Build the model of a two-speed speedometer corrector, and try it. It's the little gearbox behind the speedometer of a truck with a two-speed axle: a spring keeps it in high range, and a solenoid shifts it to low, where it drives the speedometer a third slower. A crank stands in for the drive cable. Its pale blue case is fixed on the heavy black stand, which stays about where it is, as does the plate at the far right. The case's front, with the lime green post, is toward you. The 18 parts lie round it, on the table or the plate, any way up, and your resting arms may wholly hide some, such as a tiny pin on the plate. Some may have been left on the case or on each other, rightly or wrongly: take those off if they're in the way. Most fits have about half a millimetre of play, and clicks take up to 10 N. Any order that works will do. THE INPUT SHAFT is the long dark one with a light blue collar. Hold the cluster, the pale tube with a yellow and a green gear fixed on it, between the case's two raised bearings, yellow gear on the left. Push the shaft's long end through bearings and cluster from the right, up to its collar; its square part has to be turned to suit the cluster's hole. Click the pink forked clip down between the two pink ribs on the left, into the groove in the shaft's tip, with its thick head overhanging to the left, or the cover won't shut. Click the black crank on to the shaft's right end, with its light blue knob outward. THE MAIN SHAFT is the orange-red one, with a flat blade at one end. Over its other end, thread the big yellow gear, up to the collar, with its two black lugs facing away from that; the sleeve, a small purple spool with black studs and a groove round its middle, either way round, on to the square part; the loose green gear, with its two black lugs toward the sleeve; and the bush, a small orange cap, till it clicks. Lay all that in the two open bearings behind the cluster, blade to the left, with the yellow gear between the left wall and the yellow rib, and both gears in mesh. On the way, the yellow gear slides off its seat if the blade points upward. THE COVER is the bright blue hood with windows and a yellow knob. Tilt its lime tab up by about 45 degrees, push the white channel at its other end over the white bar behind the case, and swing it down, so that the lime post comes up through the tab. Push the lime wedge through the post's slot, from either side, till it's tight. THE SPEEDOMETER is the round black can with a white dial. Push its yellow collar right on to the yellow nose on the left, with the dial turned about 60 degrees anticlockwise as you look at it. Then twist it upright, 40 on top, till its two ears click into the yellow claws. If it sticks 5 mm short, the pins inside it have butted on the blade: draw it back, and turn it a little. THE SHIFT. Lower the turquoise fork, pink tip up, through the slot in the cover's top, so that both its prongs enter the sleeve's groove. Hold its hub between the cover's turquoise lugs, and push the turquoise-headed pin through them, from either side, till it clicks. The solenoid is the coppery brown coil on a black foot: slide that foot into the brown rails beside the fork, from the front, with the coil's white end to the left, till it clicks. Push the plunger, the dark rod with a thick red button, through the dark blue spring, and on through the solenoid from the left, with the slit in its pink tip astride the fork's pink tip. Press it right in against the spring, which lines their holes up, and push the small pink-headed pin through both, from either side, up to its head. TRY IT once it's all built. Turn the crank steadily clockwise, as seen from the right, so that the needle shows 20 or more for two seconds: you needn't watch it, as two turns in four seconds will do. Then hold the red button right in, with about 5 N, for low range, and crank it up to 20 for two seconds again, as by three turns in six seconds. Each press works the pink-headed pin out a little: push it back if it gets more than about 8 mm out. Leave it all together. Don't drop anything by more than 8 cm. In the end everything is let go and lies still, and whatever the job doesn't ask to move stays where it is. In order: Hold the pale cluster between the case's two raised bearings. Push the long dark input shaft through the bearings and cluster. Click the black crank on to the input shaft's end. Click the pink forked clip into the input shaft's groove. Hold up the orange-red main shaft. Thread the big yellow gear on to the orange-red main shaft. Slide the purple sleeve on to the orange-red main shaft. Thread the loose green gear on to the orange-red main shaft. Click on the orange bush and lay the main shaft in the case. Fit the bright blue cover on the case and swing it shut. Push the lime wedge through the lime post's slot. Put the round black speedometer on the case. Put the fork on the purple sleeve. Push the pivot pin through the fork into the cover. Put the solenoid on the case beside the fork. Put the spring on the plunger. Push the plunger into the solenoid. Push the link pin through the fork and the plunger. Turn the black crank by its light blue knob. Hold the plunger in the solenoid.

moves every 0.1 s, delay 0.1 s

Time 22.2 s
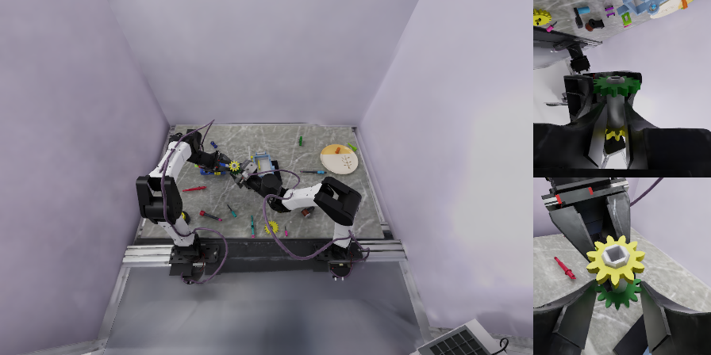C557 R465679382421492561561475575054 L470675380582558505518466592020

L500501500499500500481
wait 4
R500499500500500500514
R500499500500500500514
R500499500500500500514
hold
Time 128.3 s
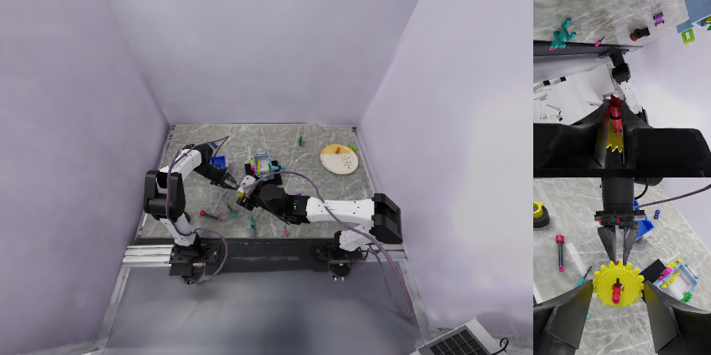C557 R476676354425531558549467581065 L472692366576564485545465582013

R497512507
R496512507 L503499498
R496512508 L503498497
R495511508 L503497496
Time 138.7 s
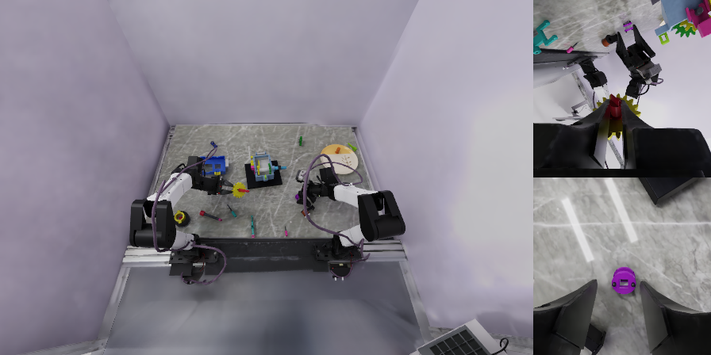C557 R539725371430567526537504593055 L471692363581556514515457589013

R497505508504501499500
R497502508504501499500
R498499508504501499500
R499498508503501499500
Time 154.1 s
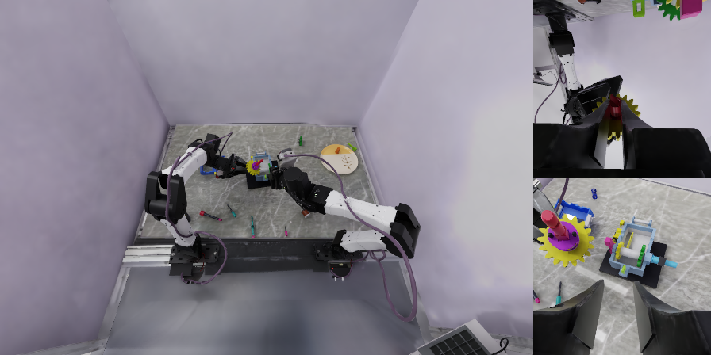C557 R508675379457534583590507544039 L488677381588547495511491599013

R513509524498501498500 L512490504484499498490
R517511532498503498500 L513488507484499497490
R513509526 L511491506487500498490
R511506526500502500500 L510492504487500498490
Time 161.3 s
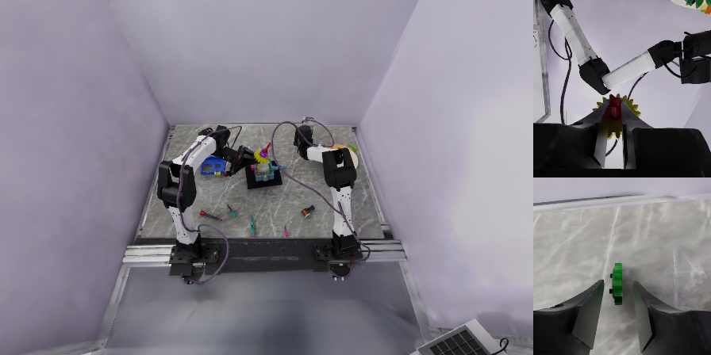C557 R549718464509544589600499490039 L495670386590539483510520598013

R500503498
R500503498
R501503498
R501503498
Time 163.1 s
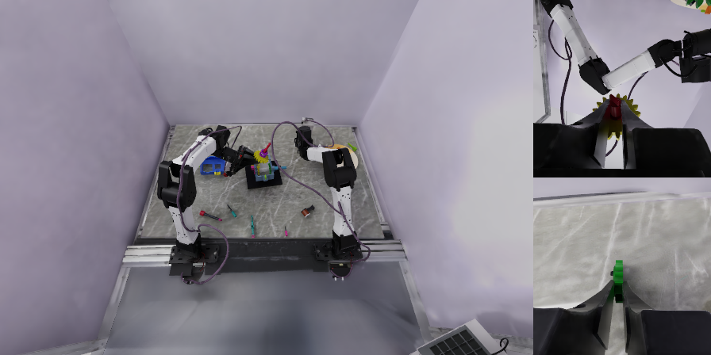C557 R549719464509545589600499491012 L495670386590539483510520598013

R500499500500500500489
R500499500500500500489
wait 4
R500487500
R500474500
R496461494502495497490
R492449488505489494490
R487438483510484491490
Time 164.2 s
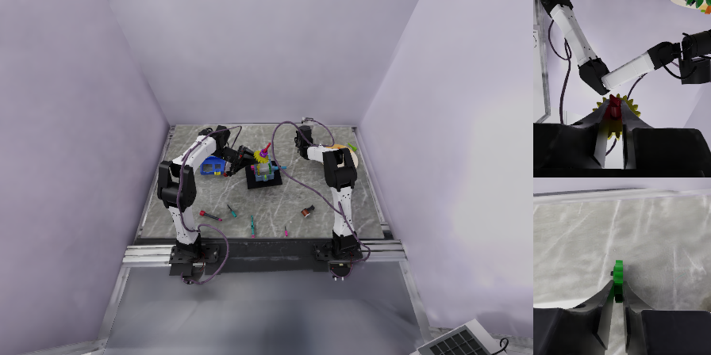C557 R550717462508547588600496493012 L495670386590539483510520598013

R481432480513480490490
R481441487513482492490
R480443488515482492490
R476444485516481492490
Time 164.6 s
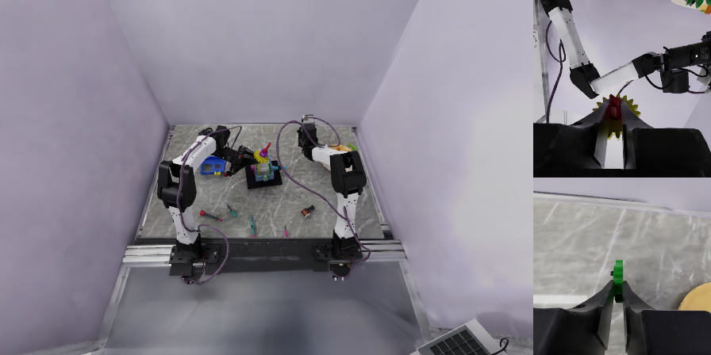C557 R549705455500542591599488505012 L495670386590539483510520598013

R476450483514482492490
R474443481516482492490
R473436481518482493490
R475440479518483493490
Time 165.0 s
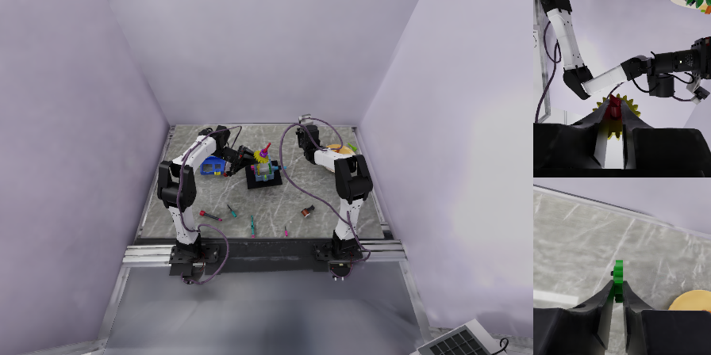C557 R545697448490537592596479519012 L495670386590539483510520598013

R474440477518483493490
R474441476518483493490
R475444475517484493490
R474444473518484492490
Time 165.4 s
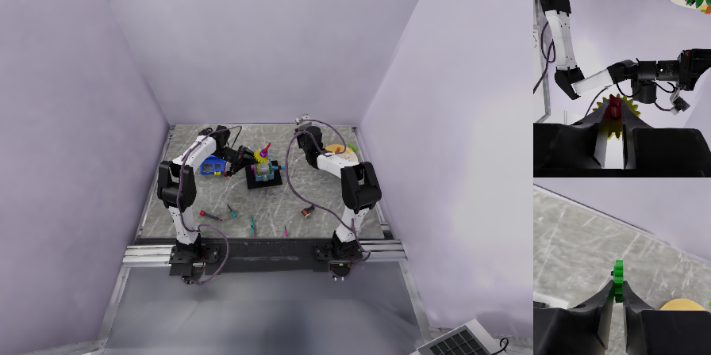C557 R540686440480529593591471529012 L495670386590539483510520598013

R474443472519484492490
R474446471518484492490
R474447469518484493490
R474447468519484493490
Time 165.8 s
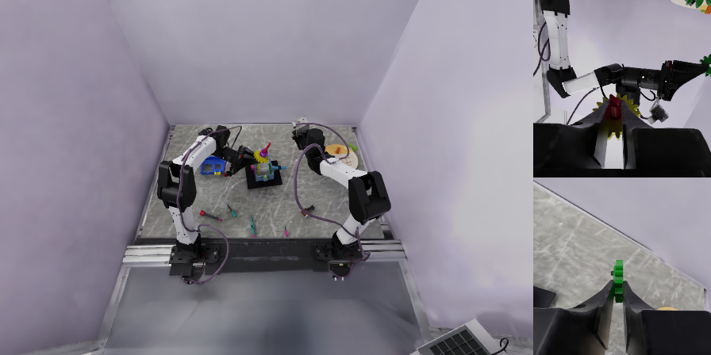C557 R535676431470521593584460536012 L495670386590539483510520598013

R475451468519485493490
R474451467519485493490
R474452467520485493490
R475454468519486493490
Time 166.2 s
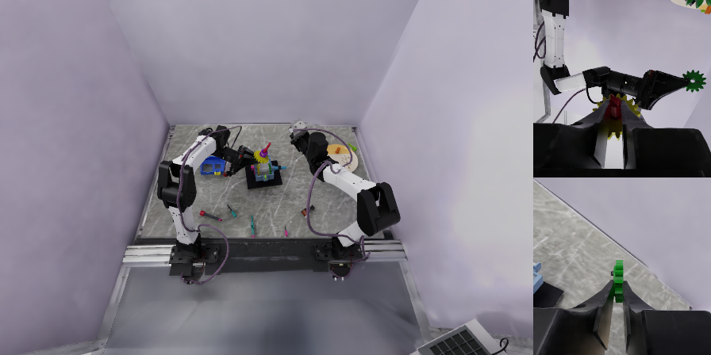C557 R529666422460513591576450541012 L495670386590539483510520598013

R475454466520487493490
R474454465521487493490
R477459468519488494490
R476459466521487494490
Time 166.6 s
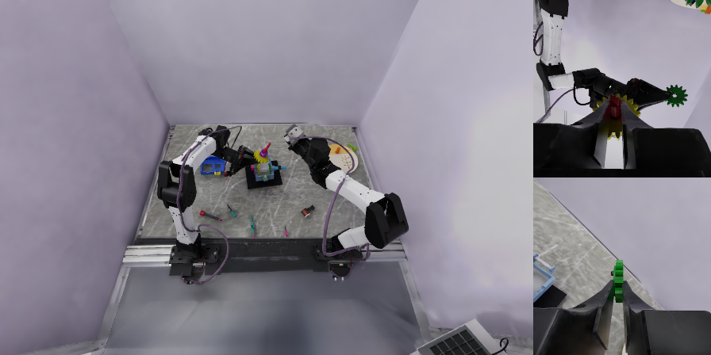C557 R523657412450504587568439542012 L495670386590539483510520598013

R477459465522487493490
R479465469520489494490
R477464467522488494490
R476463465524488495490
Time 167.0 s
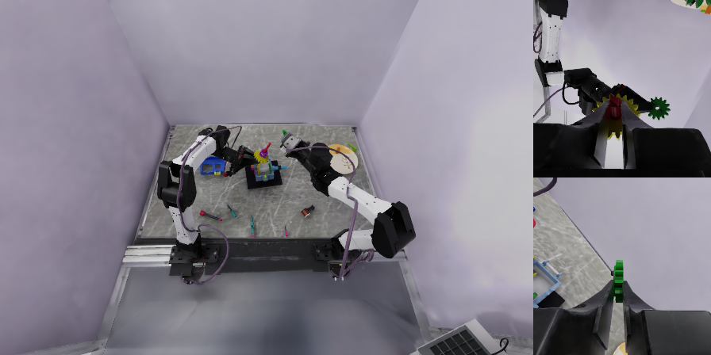C557 R518651404442496581559429539012 L495670386590539483510520598013

R480470472520490496490
R479469469523490496490
R481469471524490497490
R484473474521492498490
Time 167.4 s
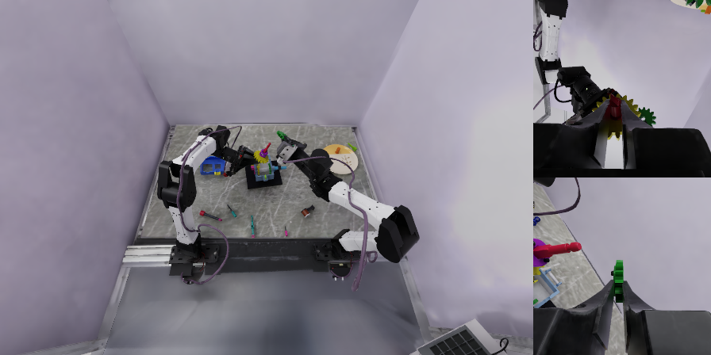C557 R513647396435488575551420532012 L495670386590539483510520598013

R483474474522491498490
R485473477522492499490
R486475477521492499490
R488478480518493500490
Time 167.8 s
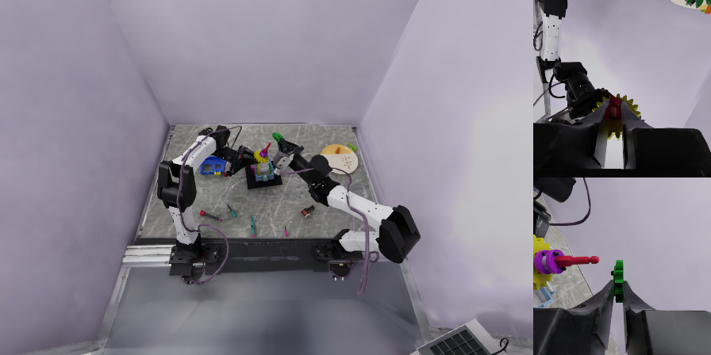C557 R509645391429481568546414524012 L495670386590539483510520598013

R490481483515494501490
R491486486513495502490
R490491487511496502490
R490492488510496502490
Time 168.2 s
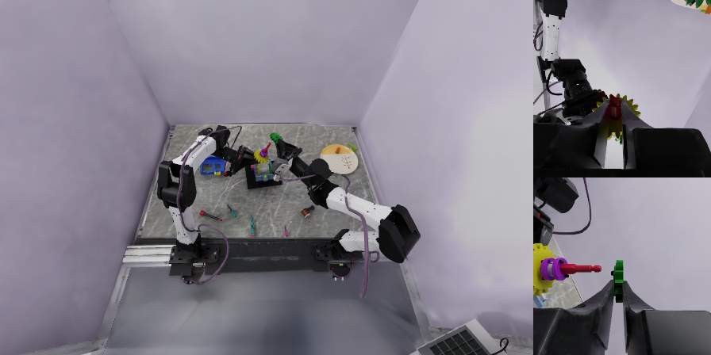C557 R507643388427476564544412517012 L495670386590539483510520598013

R490496491508497502490
R492498493506497502490
R493499494505498502490
R494497494504498502490
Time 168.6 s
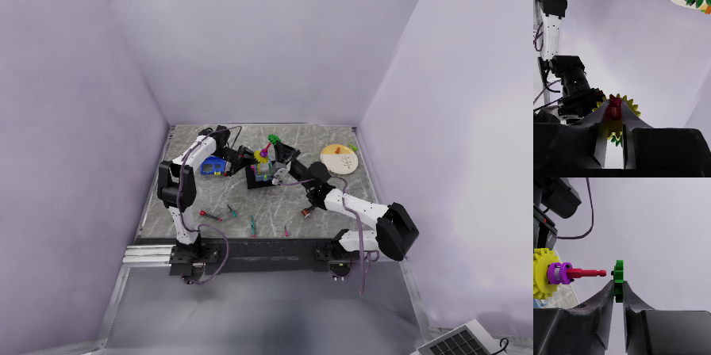C557 R505645387426474562544412515012 L495670386590539483510520598013

R494495495504498502490
R495493495504498502490
R496494496504498502490
R496494496504498501490
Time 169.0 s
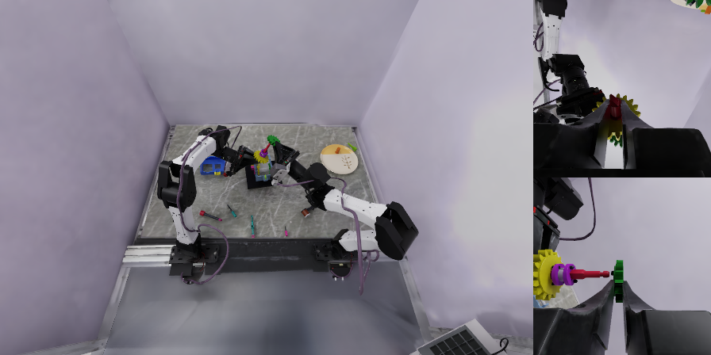C557 R505645387426473561544412515012 L495670386590539483510520598013

R496494496504498501490
R496496496503498501490
R497497497
R498498498
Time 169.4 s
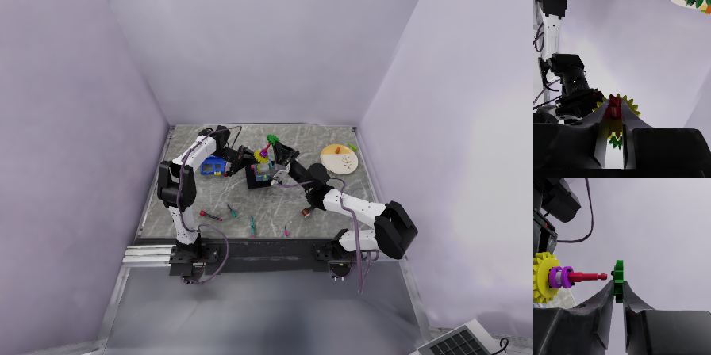C557 R504643386426471560545412513012 L495670386590539483510520598013

hold
hold
hold
R500502500
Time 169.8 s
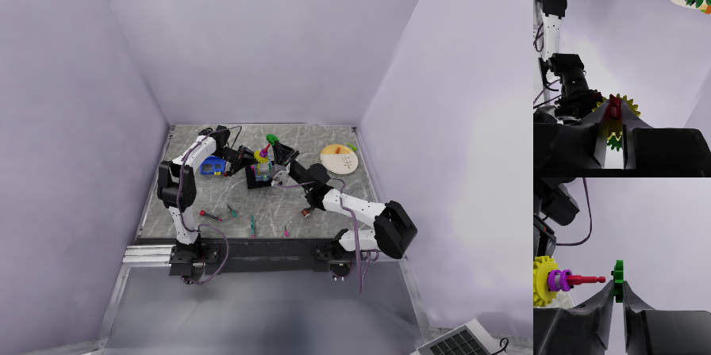C557 R504643386425470559546412512012 L495670386590539483510520598013

R500502500
R500502501
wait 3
R499503500
R497505499499500498490
R496507499
R495507498
R497507499
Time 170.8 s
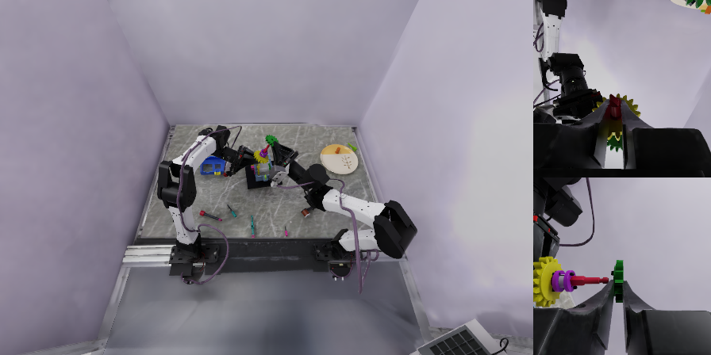C557 R503644385424471559545411513012 L495670386590539483510520598013

R498505500
hold
hold
hold
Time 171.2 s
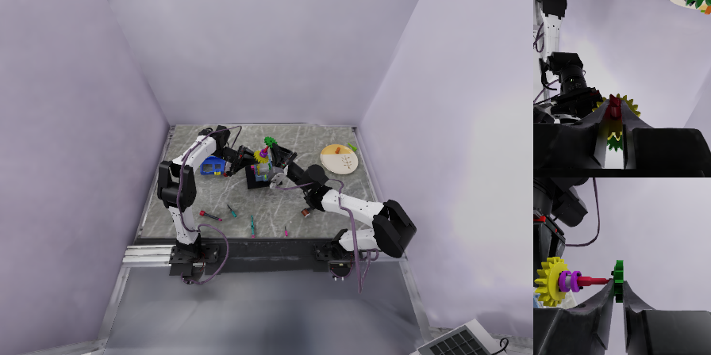C557 R503645385424472559543411514012 L495670386590539483510520598013

R502500502
R503500502
R503500502
R503500502
R503500502
R503500502
R502500501
hold
R502500501500500499490
R503499501
R502499501
R502500501
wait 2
R501498500
R501498499
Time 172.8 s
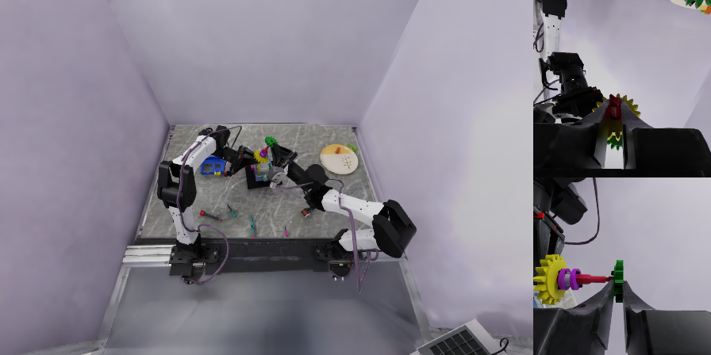C557 R503646386424472559543411514012 L495670386590539483510520598013

R500498499
R500498499
R500498499
R500498499
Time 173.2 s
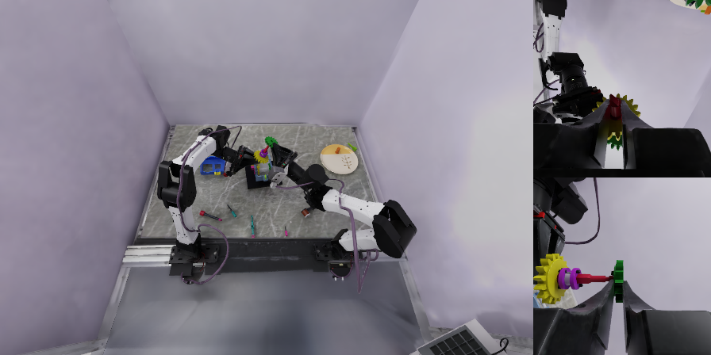C557 R503646385424473559543411514012 L495670386590539483510520598013

R500498499
hold
hold
hold
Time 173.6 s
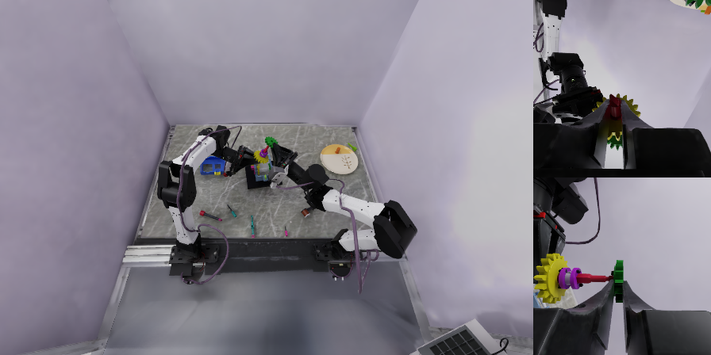C557 R503646385424473559542410514012 L495670386590539483510520598013

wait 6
R499500499
R497500498502501500490
R497501498
R497502499
R497504500
R498505500
R497509500
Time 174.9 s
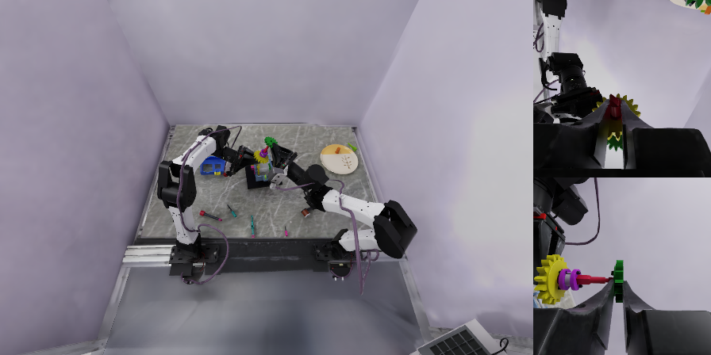C557 R503645385424472558542410512012 L495670386590539483510520598013

R496513501
R495515501
R495516502
R494517501
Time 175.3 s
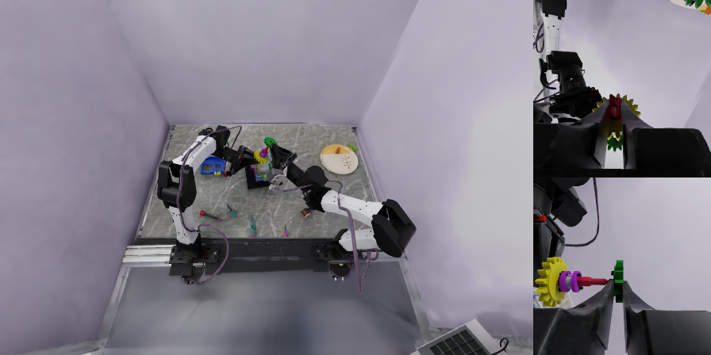C557 R502645384424470558543410510012 L495670386590539483510520598013

R494519501
R493521501497500499490
R492524500497500498490
R491525500496499497490
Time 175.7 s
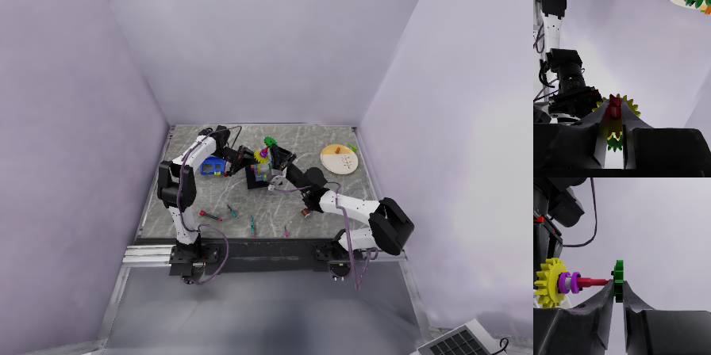C557 R502645384426468559545411508012 L495670386590539483510520598013

R491524500496499497490
R492524501495499496490
R492524501495499496490
R492524501495499496490
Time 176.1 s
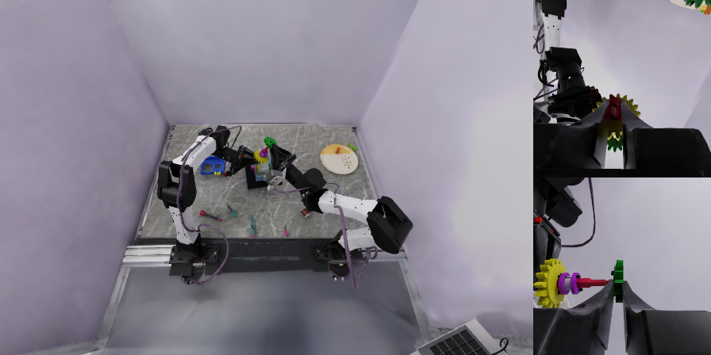C557 R502645384427467559546412507012 L495671386590539483510520598013

R492524501495498496490
R492524501495498496490
R493522500495498495490
R493520500495498495490 L502498499
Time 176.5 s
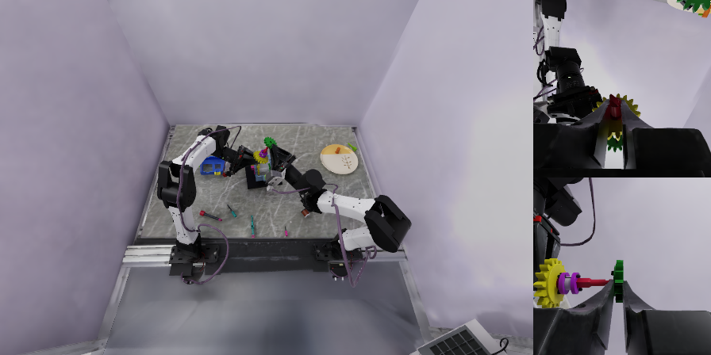C557 R502646385428466560547412506012 L494671386590541483509520598013

R493518500495498495490 L502497499
R493516499495498496490 L502496499
R494515499495498496490 L502496499
R496513500496498496490 L502496499
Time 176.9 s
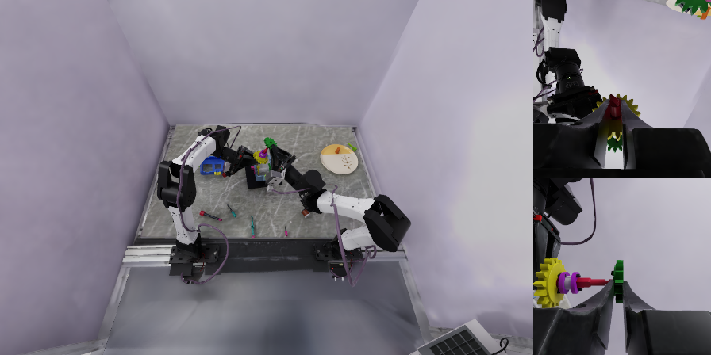C557 R502647385428466560547412506012 L494672386589542483509520598013

R497510501496498496490 L502496499
R499507501496498497490 L502496499
R501503502497498497490 L502496499
R502499502498499498490 L502496499
R504496502 L502497499
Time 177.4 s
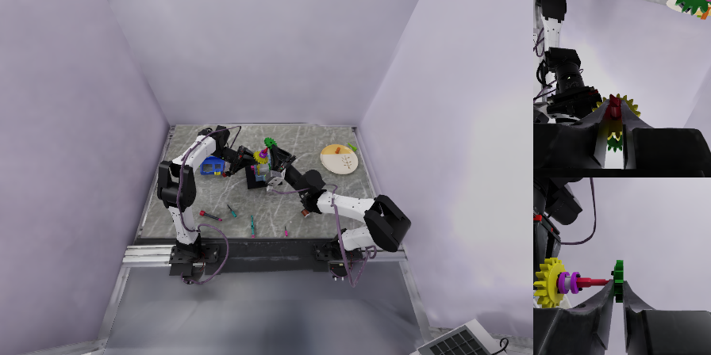C557 R502647385428466560547412507012 L494672386589542483509520598013

R505492503499500499490 L501497499
R507488503 L501497500
R507488504497499498490 L500497500
R508488504495498496490
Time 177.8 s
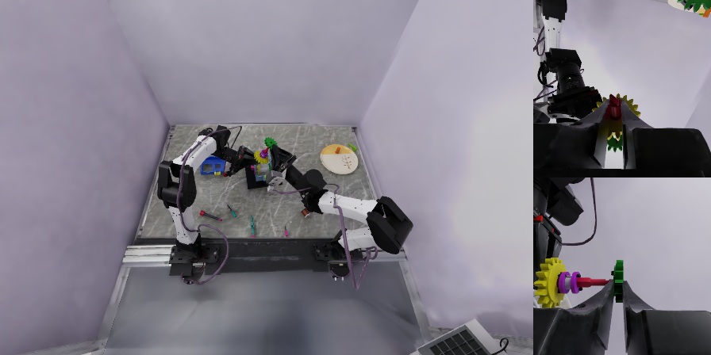C557 R502646384427468560545411507012 L495671386590540483510520598013

R505492503496498497490
R503496502496498499490
R502498503 L499502501
R502497503 L499502501
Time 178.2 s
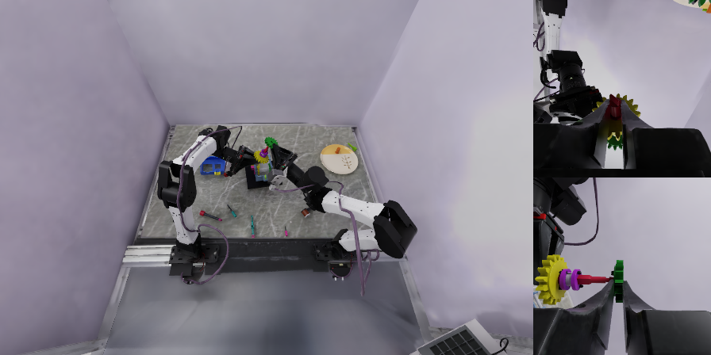C557 R503645384425471559542410510012 L495670386591539482511520597013

R502496503 L499502501
R502496503 L499503501
R503496504 L499502501
R503496504 L499502501
R502496503 L499502501
R502496501 L499502500
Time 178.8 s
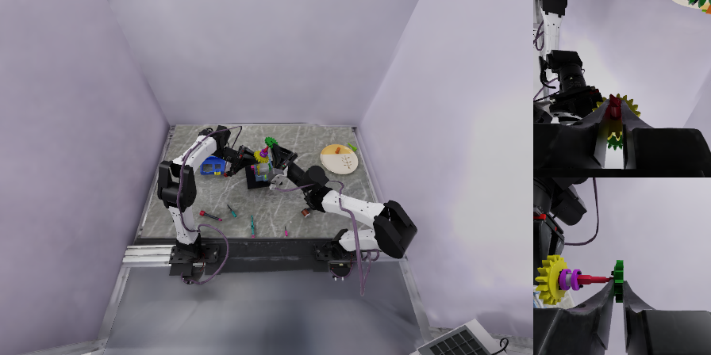C557 R503645385424472559542410512012 L495670386591539483510521597013

R502497500 L499502500
R502497500 L499502500
R502497500 L500502500
R502497500 L500502500
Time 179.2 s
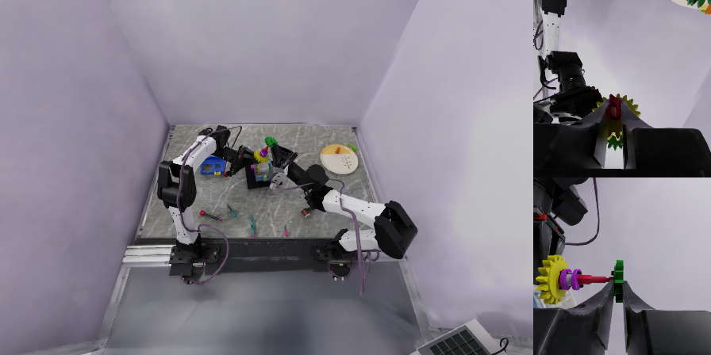C557 R503645385424473559542410513012 L495670386591539483510521597013

R502497500 L500502499
R502497500 L499502500
R501498500 L499502500
L500502500
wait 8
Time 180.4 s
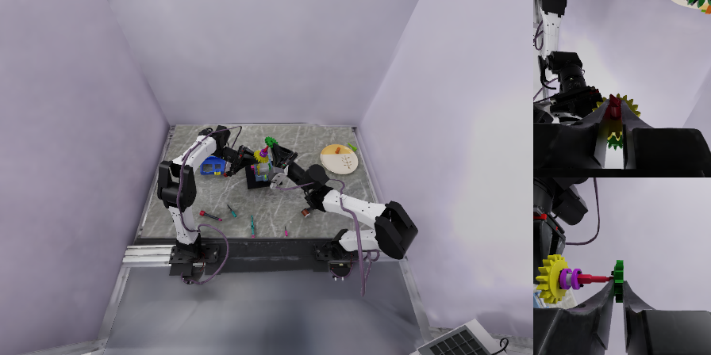C557 R503645385424473559542410513012 L495670386591539483510520597013

hold
R500500501
R500501502
R500501502
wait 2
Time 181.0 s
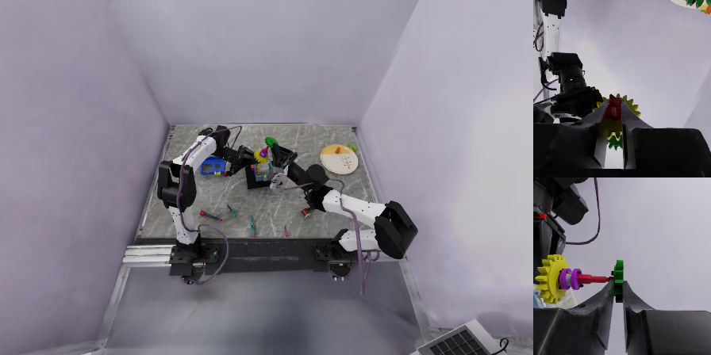C557 R503645385424473559542410514012 L495671386590539483510520598013

hold
hold
R501497500
R502495499
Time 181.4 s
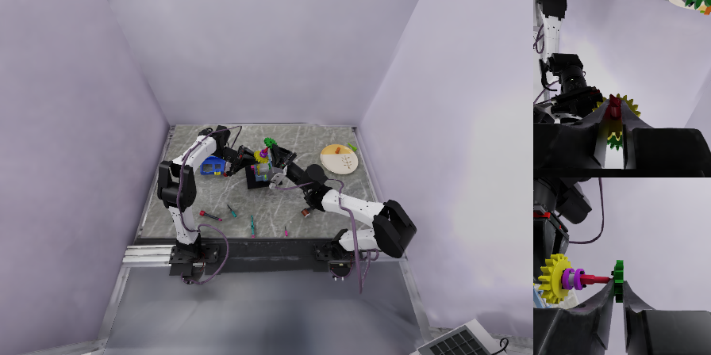C557 R502647385423475559541410515012 L495671386590540483510519598013

R503493500503501501490
R503493500
R503493499
R503493500
R503493500
R503493500
R502494499
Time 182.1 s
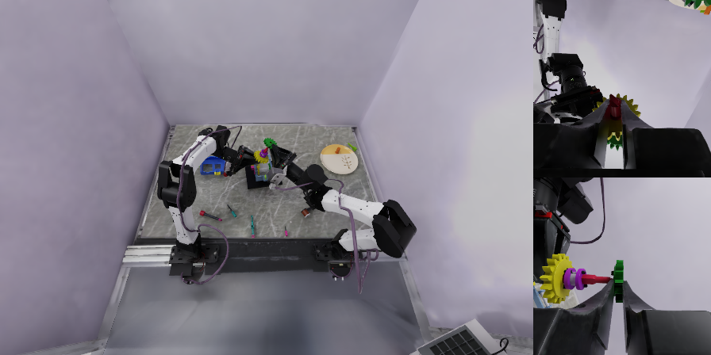C557 R502647385423474559541410514012 L495671386590540483510519598013

R502495499
R501496499
R501497499
R501498499
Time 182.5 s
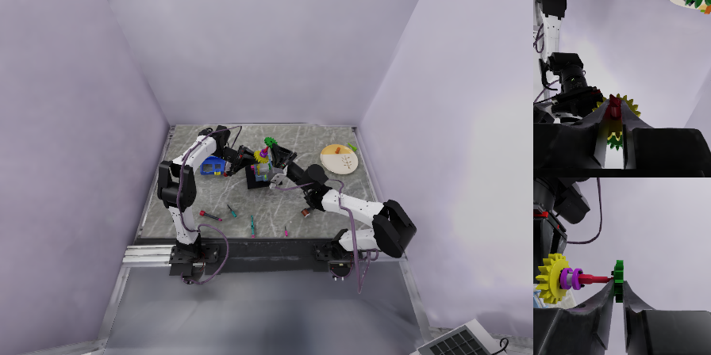C557 R503646385424473559541410512012 L495670386590539483510519598013

R501498499
hold
hold
hold
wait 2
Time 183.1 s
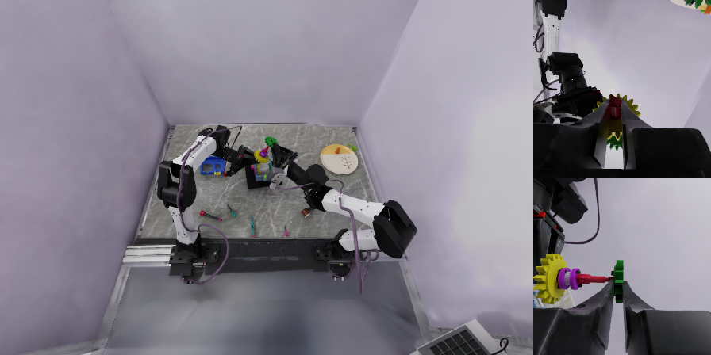C557 R503645385424473559542410512012 L495670386590539483510519598013

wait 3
R499501500499500501490
R498502499
R497503499
R497504499
R497504499
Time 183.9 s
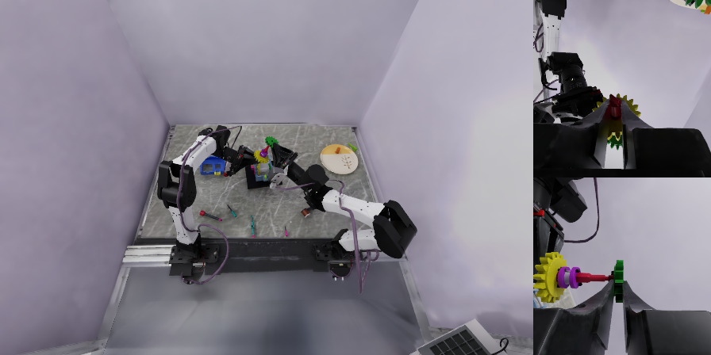C557 R504646385425473560542410512012 L495670386590539483510519598013

R495507499
R493509499
R493511499
R492513500
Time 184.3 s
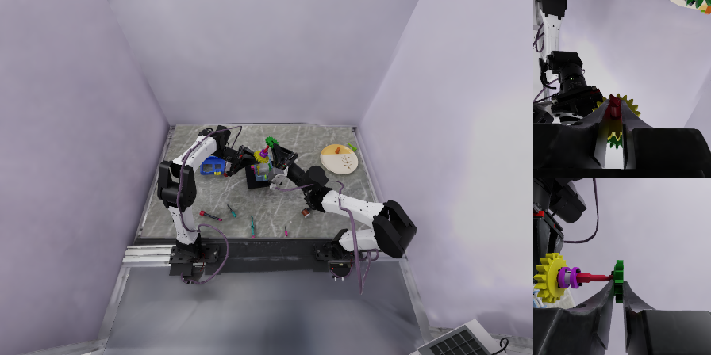C557 R503646385425471560543411511012 L495670386590539483510519598013

R491515500
R490516500
R489519500498499498490
R488521499497498497490
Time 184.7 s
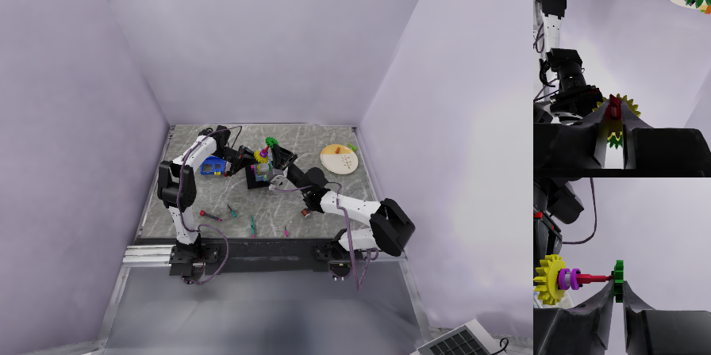C557 R503646385427468560546412509012 L495670386590539483510519598013

R487522499497498496490
R488522500497497495490
R488522500496497495490
R488522500496497495490
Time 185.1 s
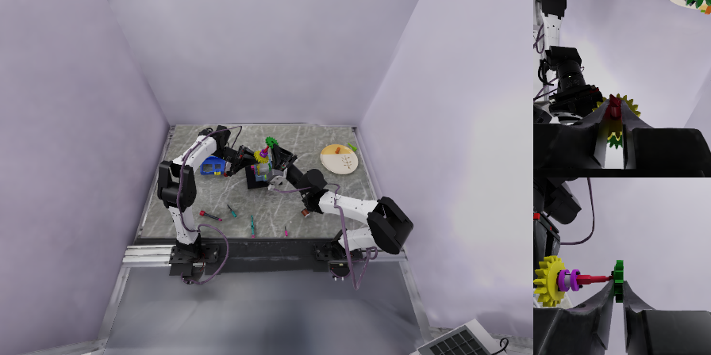C557 R503646385428466561547412507012 L495671386590539483510519598013

R488522500496497494490
R488522500496497494490
R488522500496497494490
R489522500495497494490
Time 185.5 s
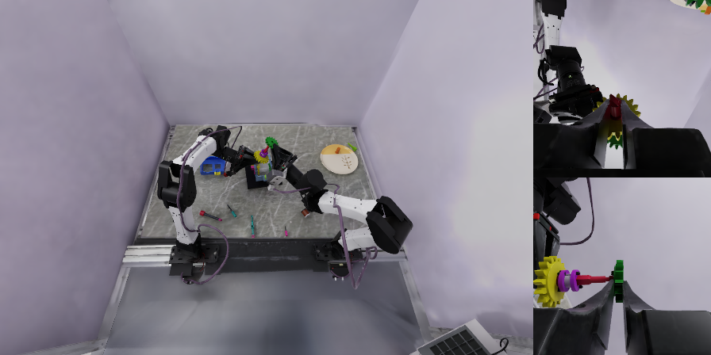C557 R503646385428466561547412507012 L495671386590539483510520598013

R490520500495497495490
R494514499496498496490
hold
R504493501 L500498500
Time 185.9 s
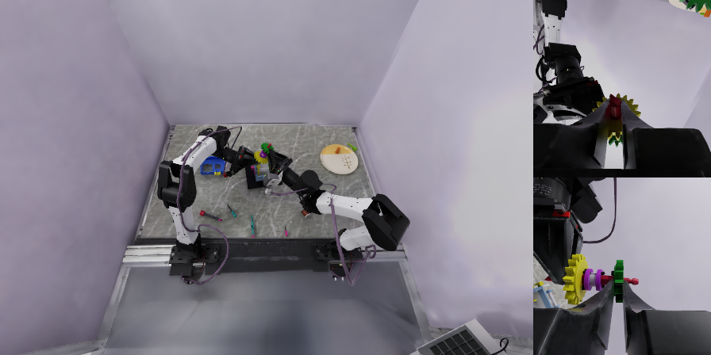C557 R500653384424474560541410513012 L495671386590540483510521597013

R504493501
R504493501
R503493501
R503493501
R502494500
R501494500
R501494500
